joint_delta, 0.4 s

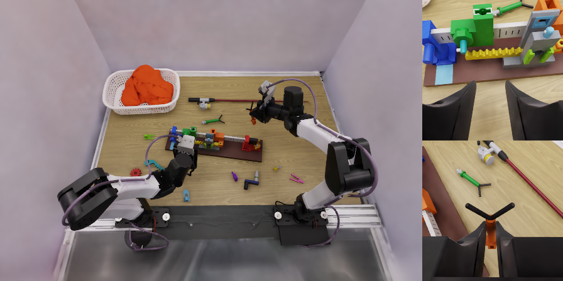R joints 10 89 52 7 -37 -19, 398 -137 151, 58 72 -39, 78 -63 0, 11. L joints -54 69 13 32 -37 -15, 252 125 77, 92 -23 -33, -24 -97 0, 41. Camera -183 49 938, 49 -1 -87, -1 -100 1

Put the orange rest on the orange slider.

R559526501650433572489 L500500500500500500501
